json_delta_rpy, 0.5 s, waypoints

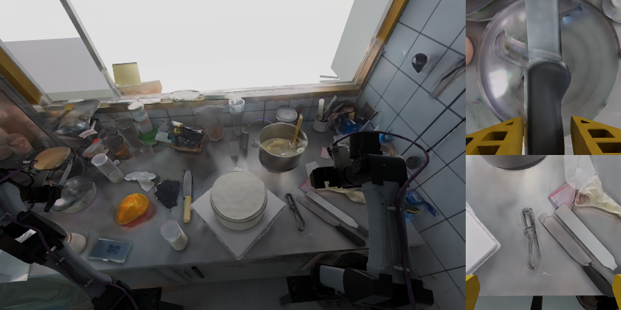R 267 -386 314, 47 1 -88, -1 -100 -1, 93. L 387 704 163, 47 5 -88, 2 -100 -5, 30. Camera -75 -54 880, 65 -2 -76, -7 -100 -3

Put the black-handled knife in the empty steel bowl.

{"right": {"position": {"x": 0.0, "y": 0.0, "z": 0.2}}, "left": {"position": {"x": -3.6, "y": 13.1, "z": -42.3}, "rotation": {"roll": -3.3, "pitch": 3.2, "yaw": -1.3}, "grip": 0.00}}
